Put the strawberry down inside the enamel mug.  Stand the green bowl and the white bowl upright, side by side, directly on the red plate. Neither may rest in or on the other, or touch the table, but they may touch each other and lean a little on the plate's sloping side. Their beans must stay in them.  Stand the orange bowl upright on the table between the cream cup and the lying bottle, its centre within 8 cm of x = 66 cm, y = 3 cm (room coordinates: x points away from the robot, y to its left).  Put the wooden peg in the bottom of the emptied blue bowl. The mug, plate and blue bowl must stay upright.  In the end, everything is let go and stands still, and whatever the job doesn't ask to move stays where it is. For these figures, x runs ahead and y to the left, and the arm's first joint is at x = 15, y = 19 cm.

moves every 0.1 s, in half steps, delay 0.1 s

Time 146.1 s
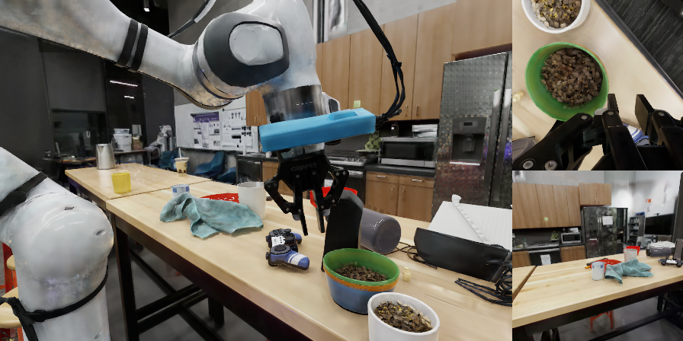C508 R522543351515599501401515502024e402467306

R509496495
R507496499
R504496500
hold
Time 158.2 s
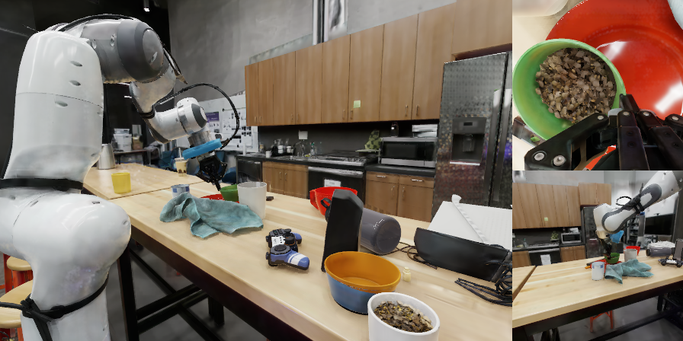C508 R463557492531595497405531499002e430462379

R501532512
R501524512
R500516511
R500512511
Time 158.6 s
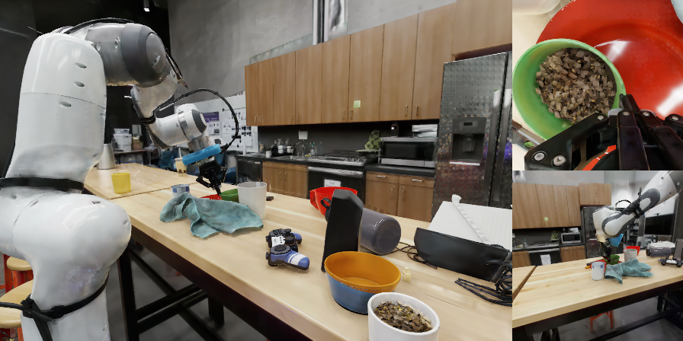C508 R463561492532595497405532499002e430463380

R500510509
R500508509
R500508509501502498522
R500508509501502498522
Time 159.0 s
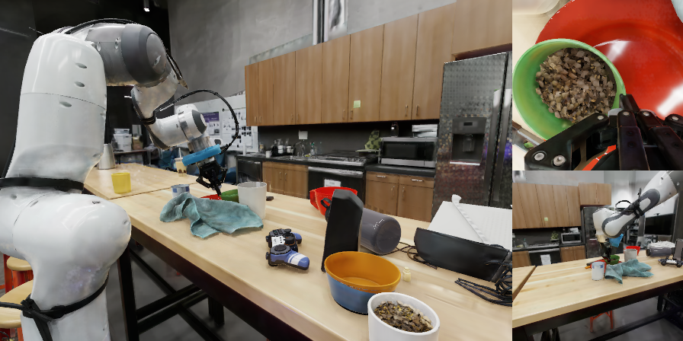C508 R463562493532595497405532499003e431463381

R500506509498500499520
R501504507498500499511
R504502506
R504498506
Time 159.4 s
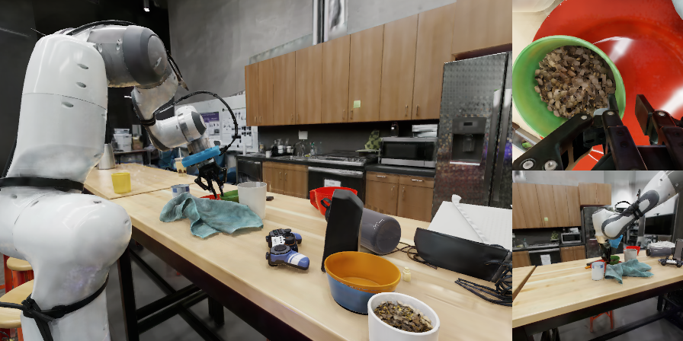C508 R463563493532595497405532499024e431463381

R503498503
hold
hold
R500498496
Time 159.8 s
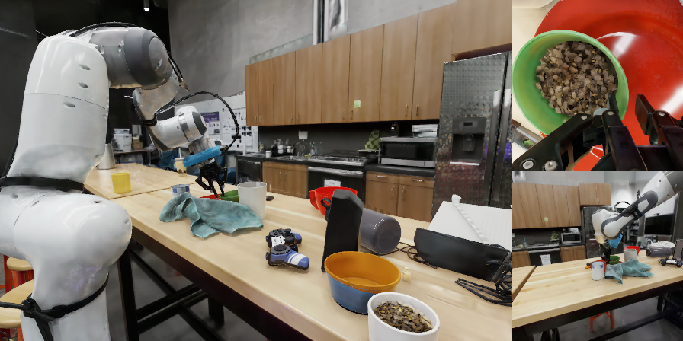C508 R463563494532595497405532500024e431463382

R498498495
R498498495
R500498496
hold
hold
